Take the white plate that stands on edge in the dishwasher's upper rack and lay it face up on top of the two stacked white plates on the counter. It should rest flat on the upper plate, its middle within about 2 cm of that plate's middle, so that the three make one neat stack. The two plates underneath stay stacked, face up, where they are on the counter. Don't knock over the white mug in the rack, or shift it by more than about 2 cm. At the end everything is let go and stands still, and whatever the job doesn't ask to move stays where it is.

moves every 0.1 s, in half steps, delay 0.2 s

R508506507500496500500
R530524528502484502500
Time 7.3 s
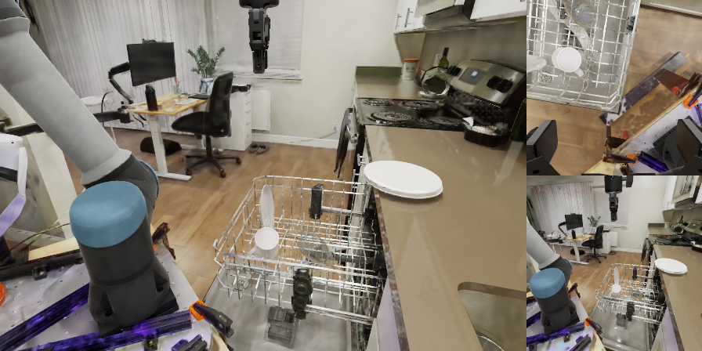C526 R498516401503600499492500400085

R560552562502466506500
R582588599505448508500
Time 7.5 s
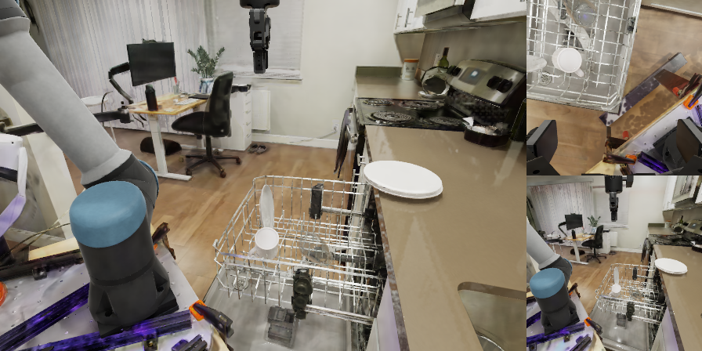C526 R500517403503600500495500400085

R593622634505432510500
R587658663507422510500
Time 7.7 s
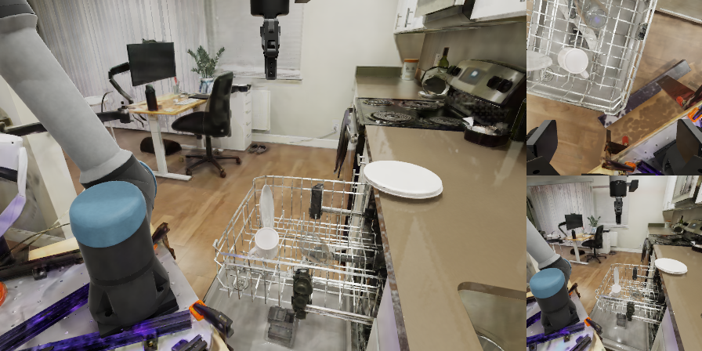C526 R505521408502600501505501400085

R568688686509414511500
R539718698509410513500
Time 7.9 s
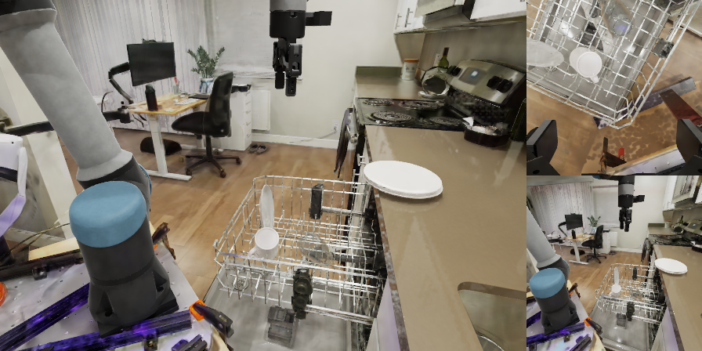C526 R516536425498600503533504406085

R505734698509408513500
R490658623505442510500
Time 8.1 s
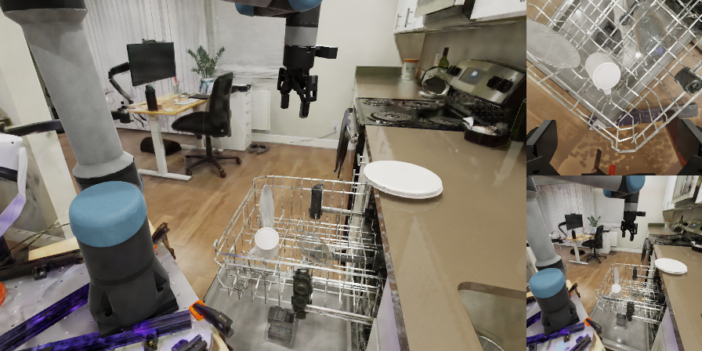C526 R521554443493600505558508419085

R467658612507444510500
R449672611509442509500
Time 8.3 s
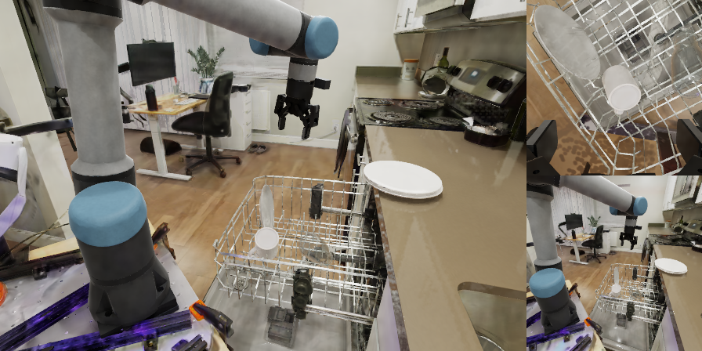C526 R520574458489599505576512436085

R421724639511426511500
R417692606509438509500
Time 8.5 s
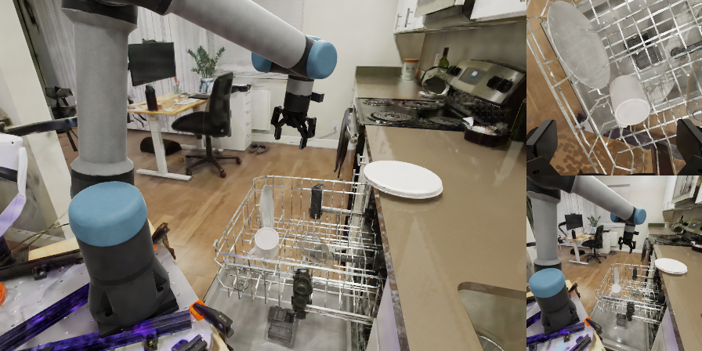C526 R519581464487599505582514444085

R425648573505452508500
R448596539502470506500
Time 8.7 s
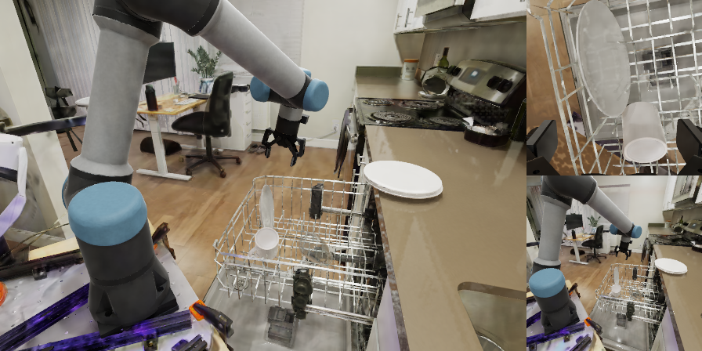C526 R510605479482598505593519469085

R473544516500486504500
R490514501
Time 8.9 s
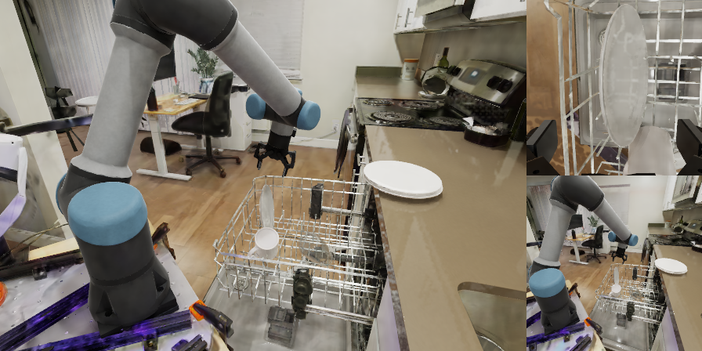C526 R506613483480598504595520478085

R494504498
R494506496
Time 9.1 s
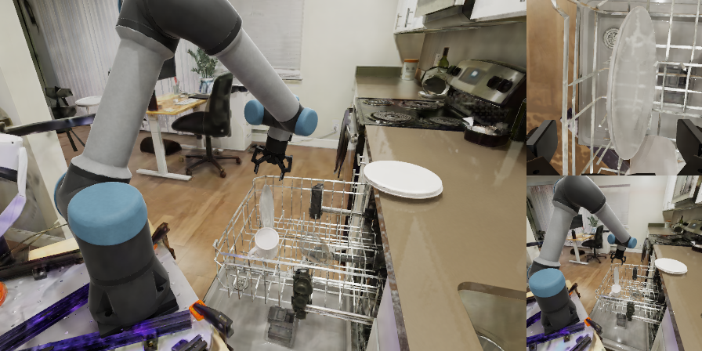C526 R504616484479598504596521481085

R496504498
R496504498
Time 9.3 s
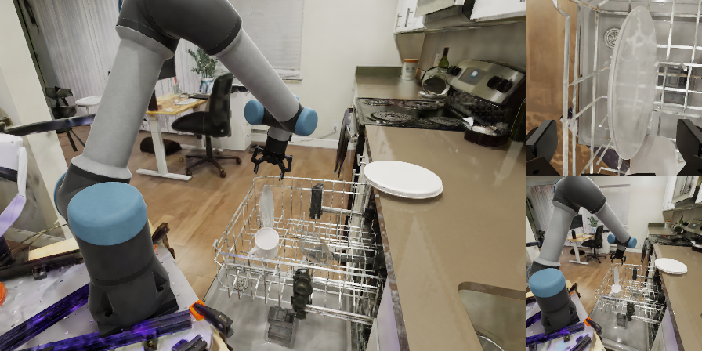C526 R504616484479598504596521482085

R496502498
R498502498
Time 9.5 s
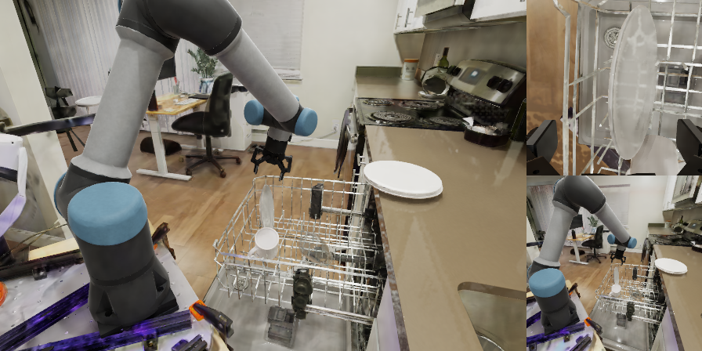C526 R504617484479598504596522482085

hold
hold
hold
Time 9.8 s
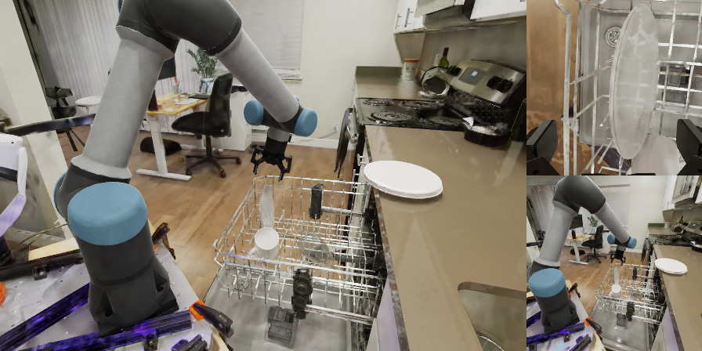C526 R504617484479598504596522482085

R498512502500502500474
R494524504500502500474
R492532506500502500477
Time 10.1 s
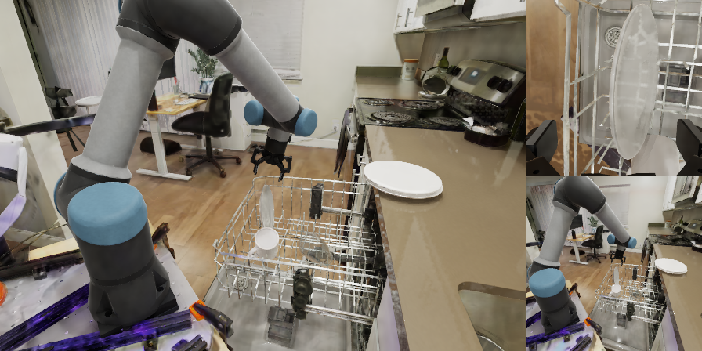C526 R504617484479598504596522482082

R492532505500500500492
R496526504
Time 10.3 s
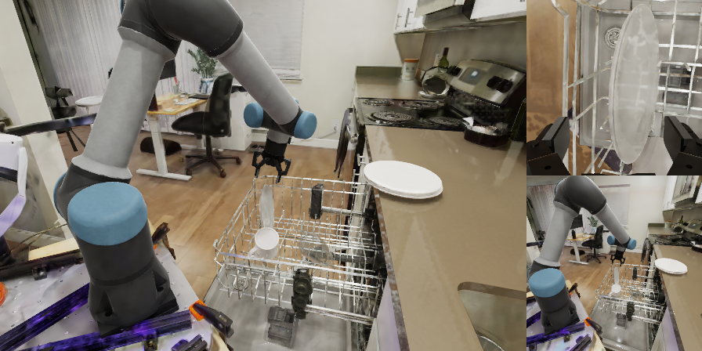C526 R503620484479598504596522481059

R494526502500500500479
R494528502500500500479
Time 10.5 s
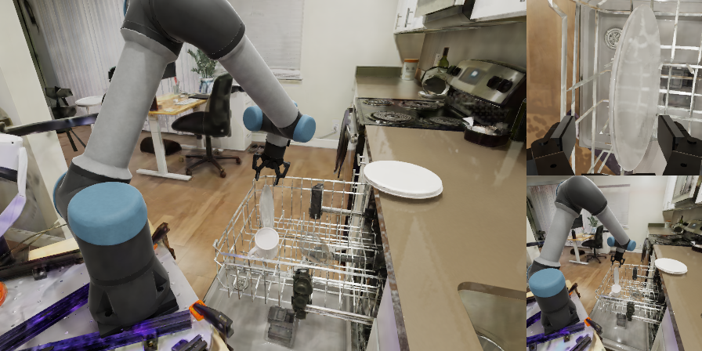C526 R503623485479598504596522481059

R492534501500500500481
R494528500
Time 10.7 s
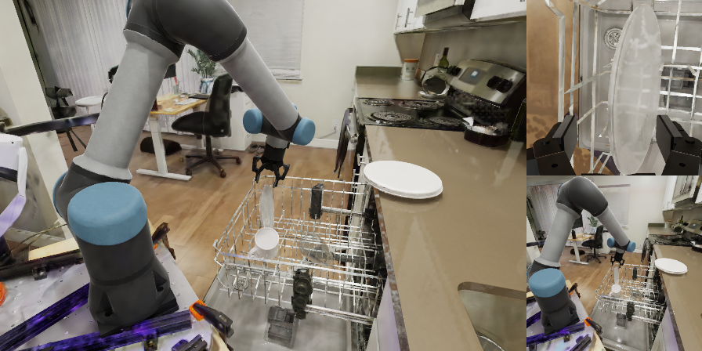C526 R502625485479598504596522481042

R494524500500500500492
R494522502500500500492
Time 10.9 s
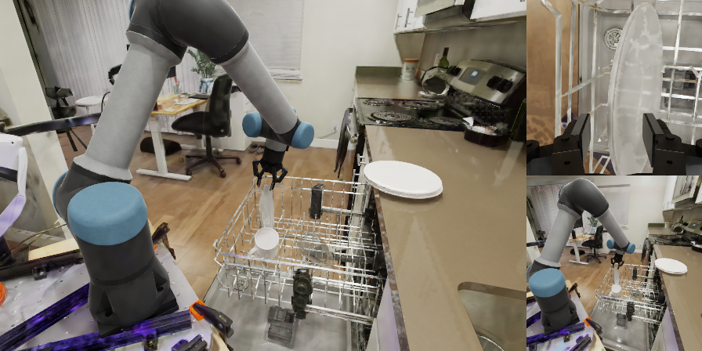C526 R502628485479598504596522481038

R494520500500500500483
R496516500500500500490
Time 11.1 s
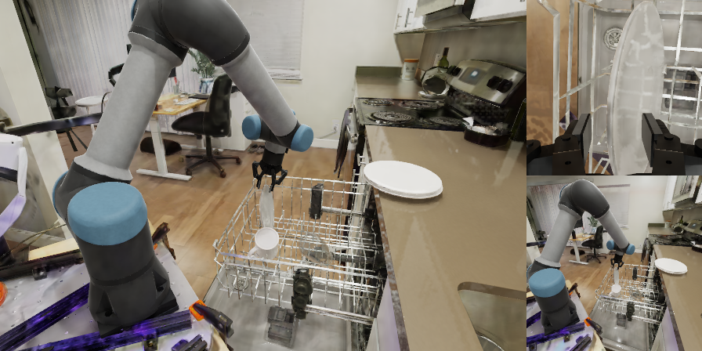C526 R501629485479598504596522481030

R496510500500500500471
R498508500500500500479
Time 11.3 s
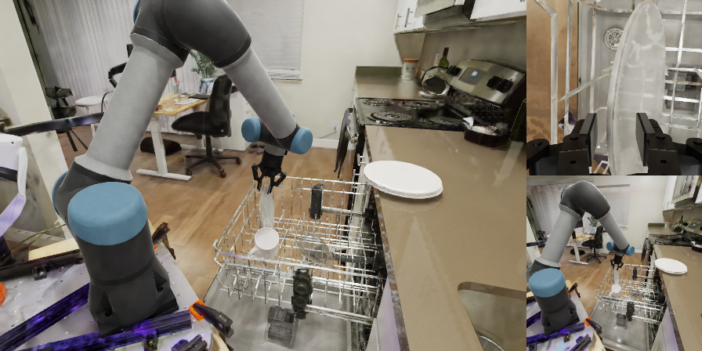C526 R501631485479598504596522481020

R498502500500500500482
R498498498500500500492
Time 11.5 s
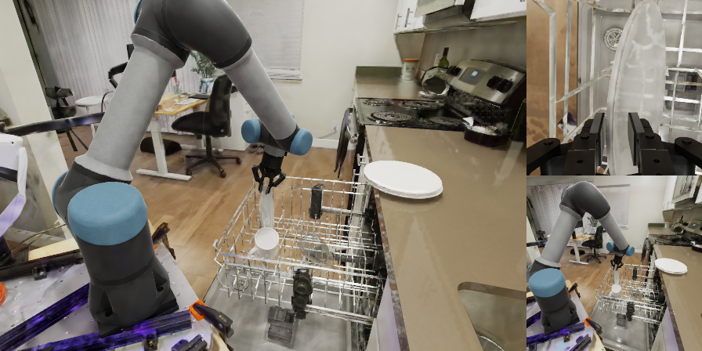C526 R501631485479598504596522481008

R498492498500500500492
R498486498500500500492
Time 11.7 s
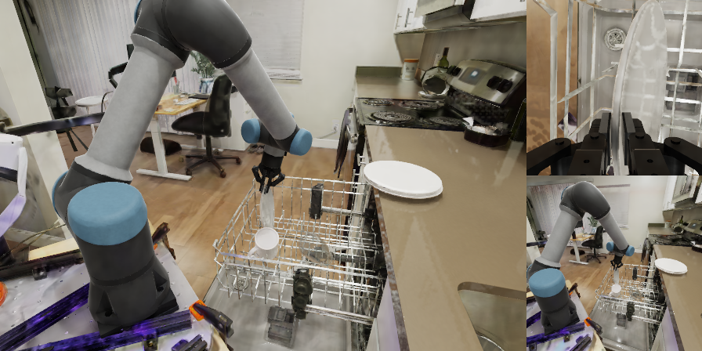C526 R501631485479598504596522481008

R496474500
R496466502
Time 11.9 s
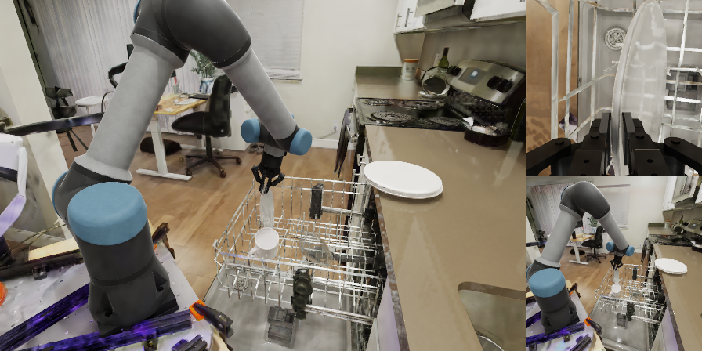C526 R500631485478598504596522481008

R496462502
R498462504
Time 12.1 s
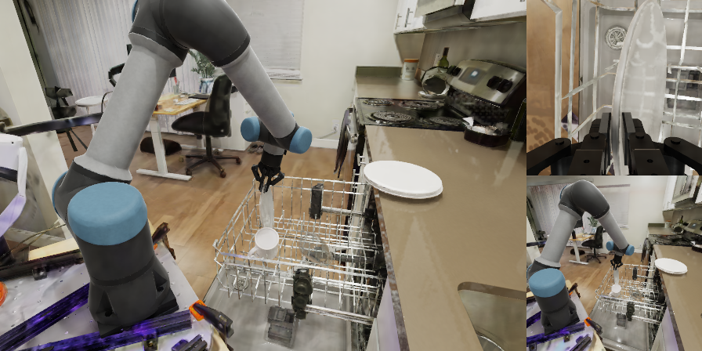C526 R500628485478598504596522481008

R498460504
R498458504
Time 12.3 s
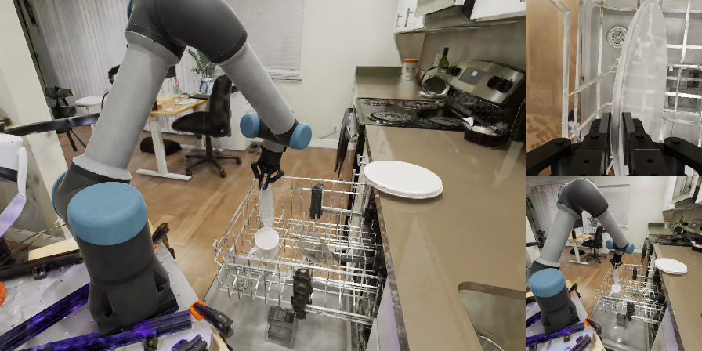C526 R499626485478598504596522481008

R498462504
R498462504
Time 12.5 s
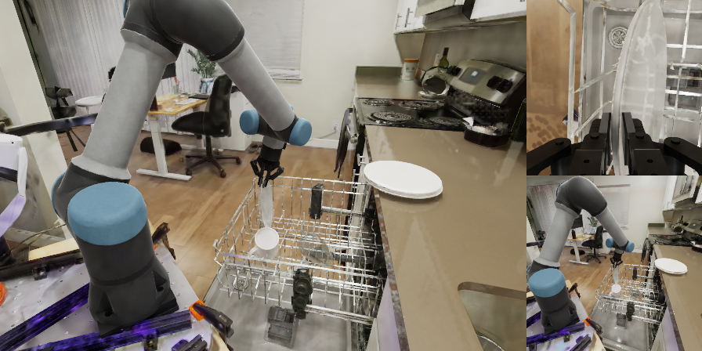C526 R499623485478598503596522481008

R498462504
R498458504
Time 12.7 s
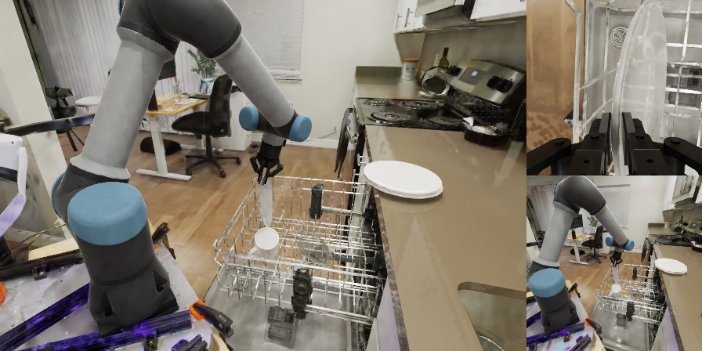C526 R499620485478597503596522481008

R498460506
R498458506
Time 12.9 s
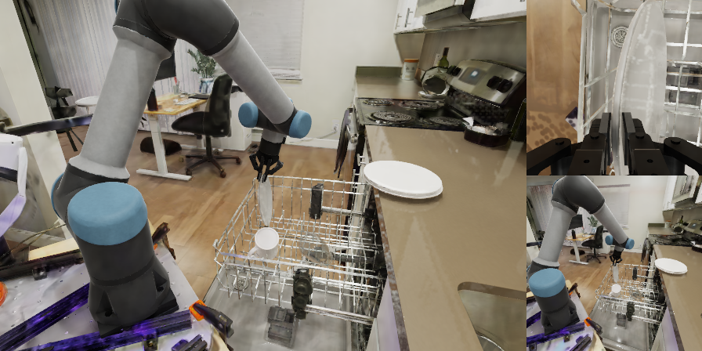C526 R498617485478597503596522481008

R498458504
R498458504
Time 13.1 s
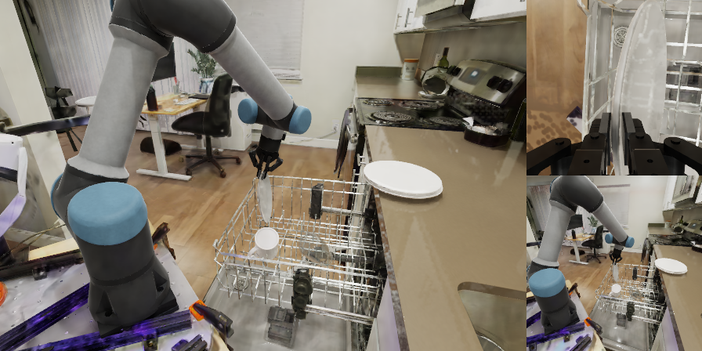C526 R498614485478597503596522481008

R500470504
R500470504501500492492
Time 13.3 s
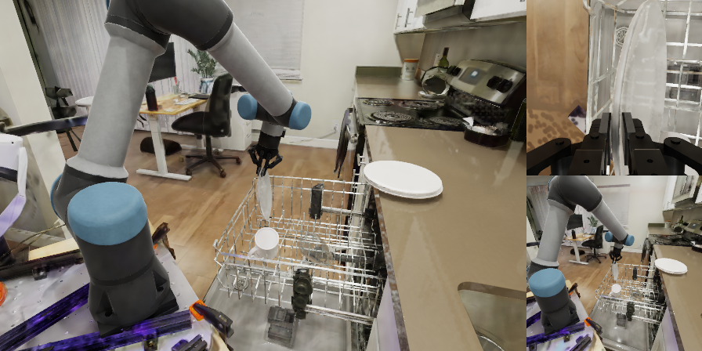C526 R498611485478597503596522481008

R500468504501498486492
R500470504501498488492
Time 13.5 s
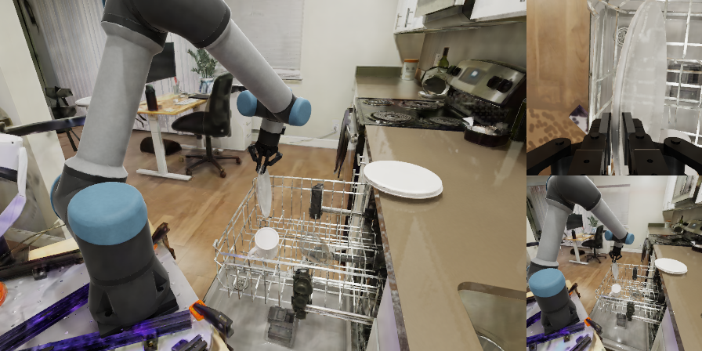C526 R497610485479598503596522481008

R502470502501496482492
R502468502500496474492
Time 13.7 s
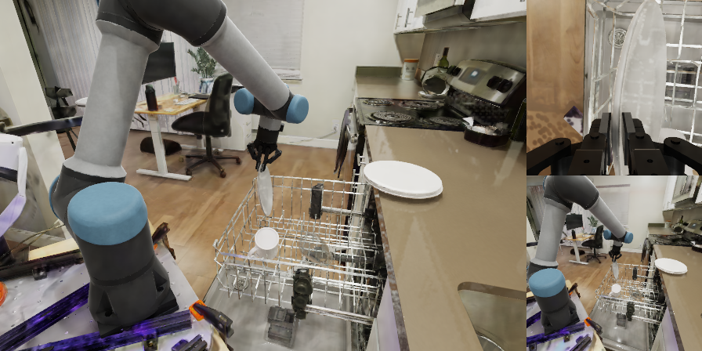C526 R497607485482598503597518482008

R502472502500496476492
R504472502500496472492
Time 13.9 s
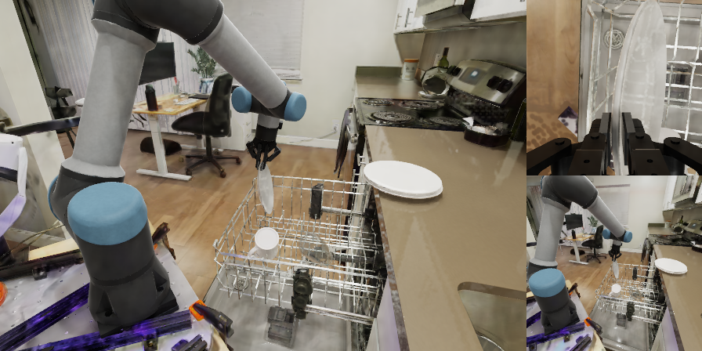C526 R497605485490599503598511483008

R506470500500494468492
R506460498499492456492
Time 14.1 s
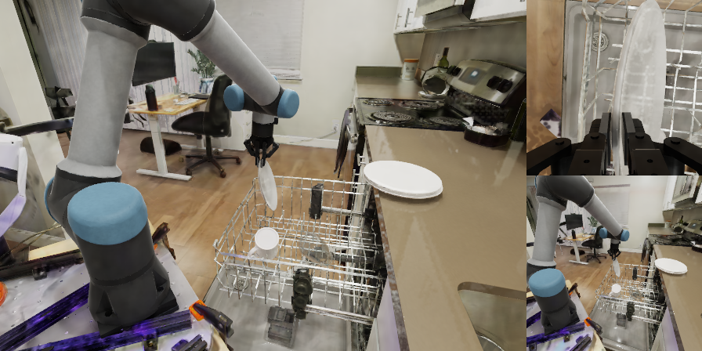C526 R497603486496600503599505484008

R506460500499492456492
R508460499501492456492
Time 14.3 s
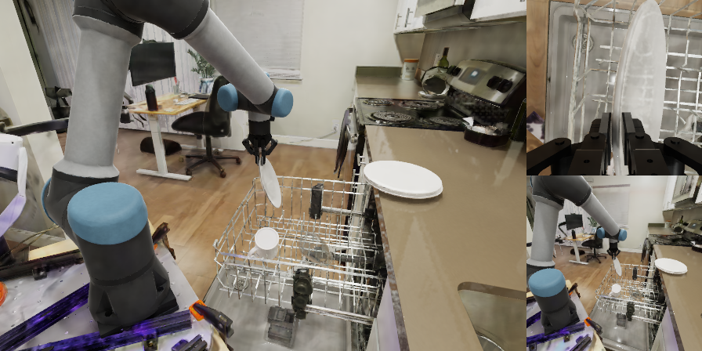C526 R498600485509600502599491487008

R508460499501492456492
R510460497501492456492
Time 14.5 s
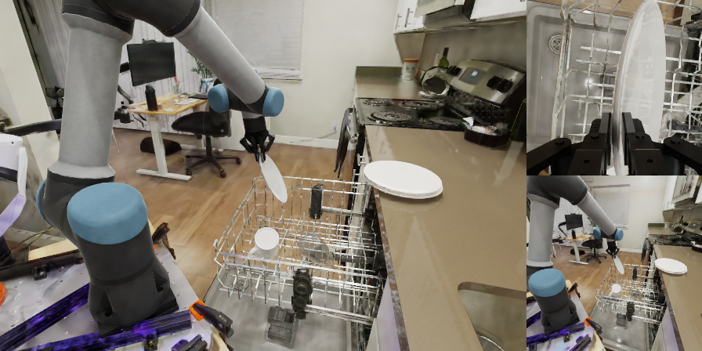C526 R498597485523597503597478490008

R508460497499492454492
R512460497499492456492
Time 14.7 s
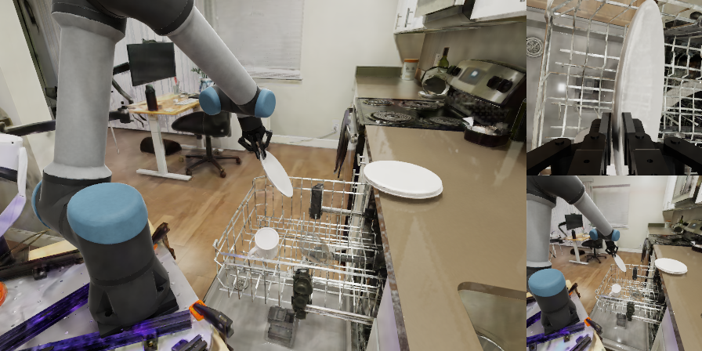C526 R499595485535593503593465492008

R512460497499492456492
R512460497501492456492
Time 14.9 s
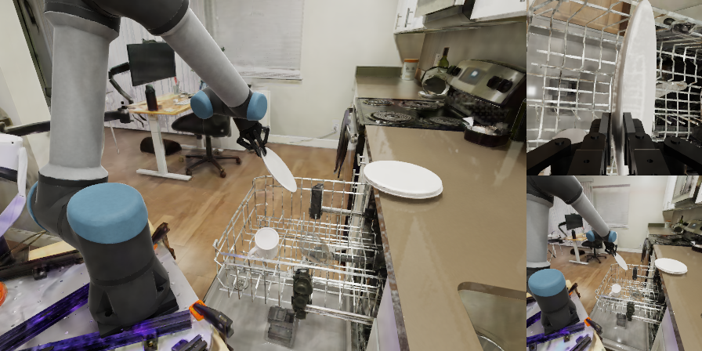C526 R500591485548588504588452495008

R512462495501492456492
R512464495499492456492
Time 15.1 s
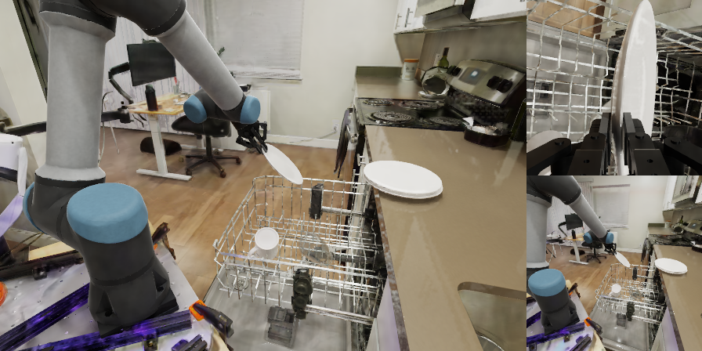C526 R501589485556582505583444496008

R514466495499492456492
R514466495499492456492
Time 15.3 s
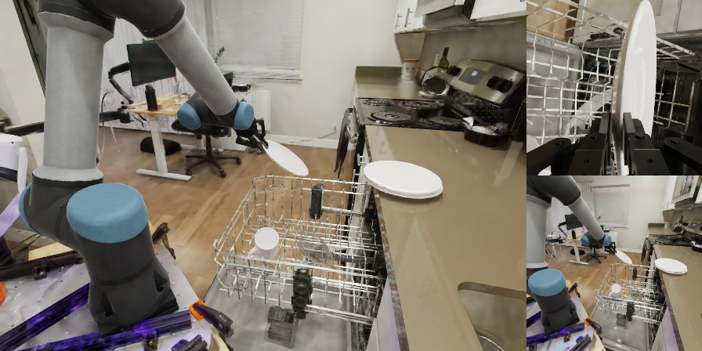C526 R502585484569572507572430499008

R516466493499492456492
R516466493499492456492
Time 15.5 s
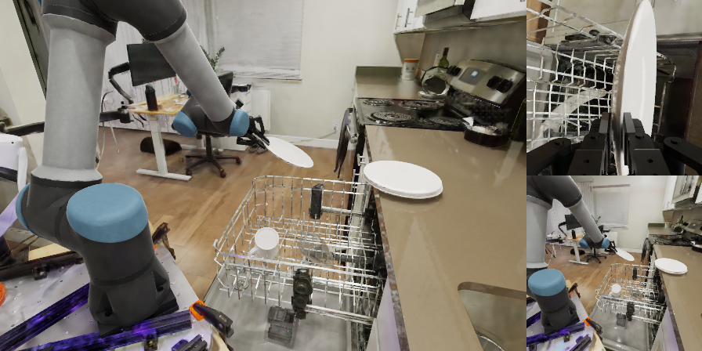C526 R503582484579561509561421501008

R516466493499492456492
R510478495500496472492
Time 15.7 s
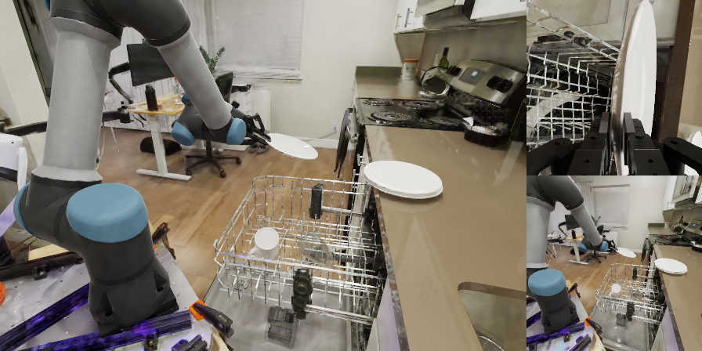C526 R504580484584553511553415502008

R510478493498496476492
R512474493500496476492
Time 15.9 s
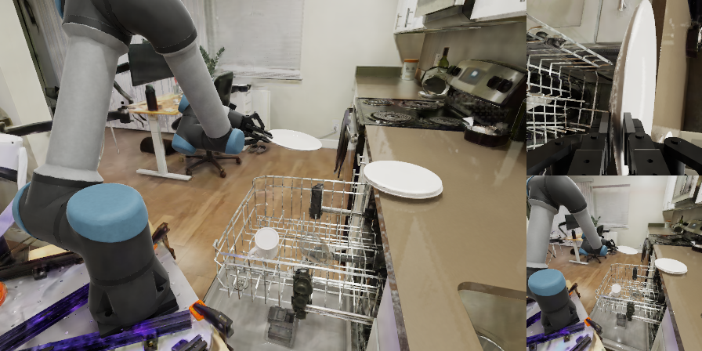C526 R506577483591539513539408504008

R512476495499496478492
R506488498501500490492
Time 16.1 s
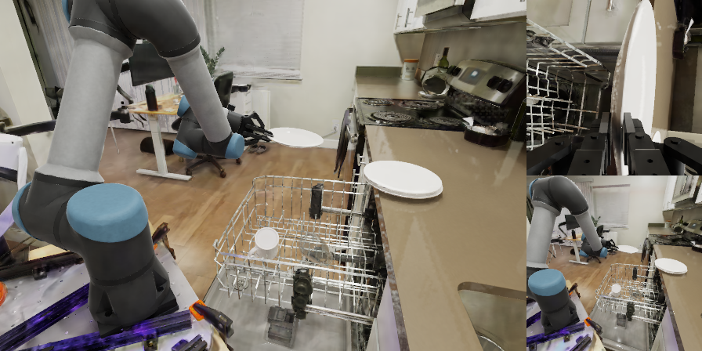C526 R507575483593534514533406505008

R502496500
R502496498
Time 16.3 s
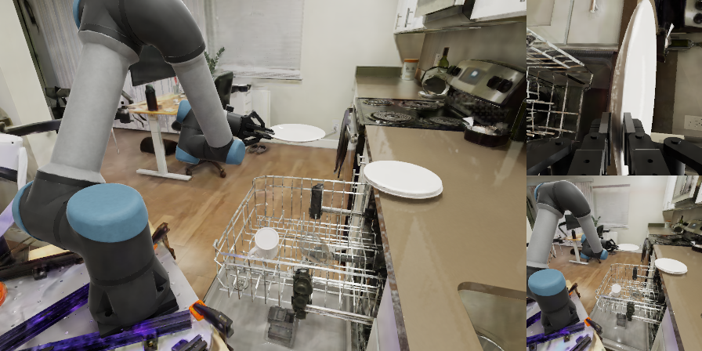C526 R507574483594530515530405505008

R502496500
R502496500
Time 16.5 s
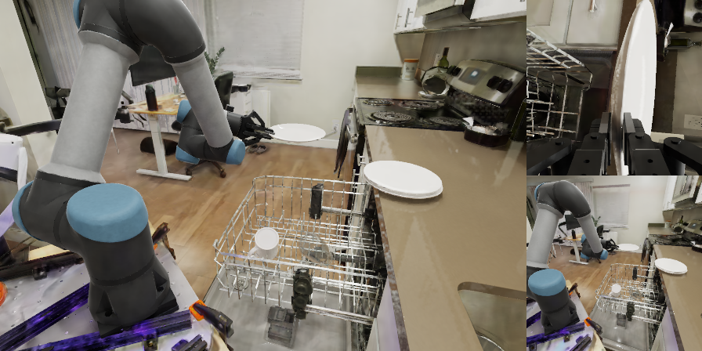C526 R507574483594530515530405505008

R502496500
hold
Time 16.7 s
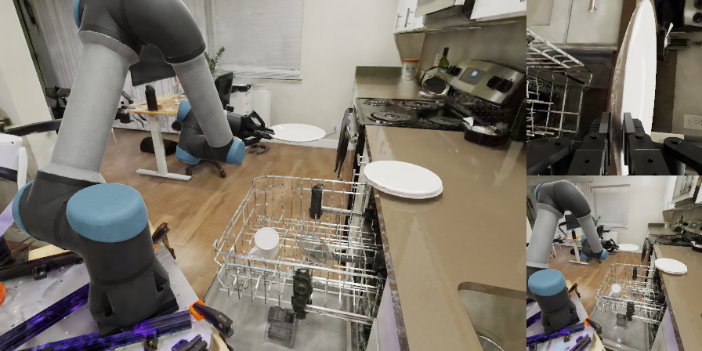C526 R507574483594530515529405505008

hold
R520498493
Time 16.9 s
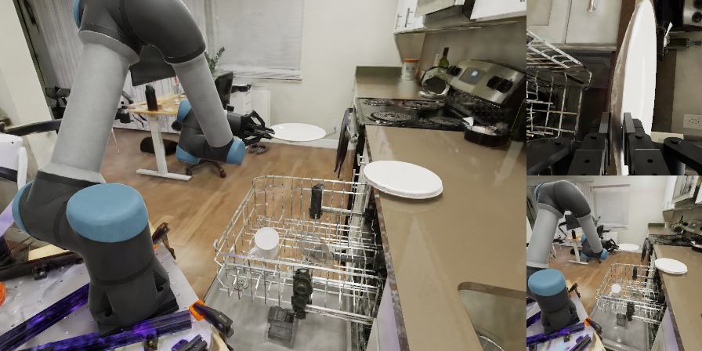C526 R507573483594530515529404505008

R568498474500506502492
R635496441500514502492
R690494404500520504492
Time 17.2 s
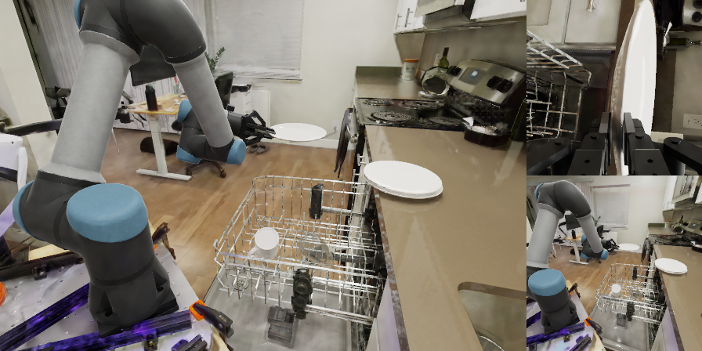C526 R510573482594530514529404504008

R724488369500522502492
R732484339500524502492
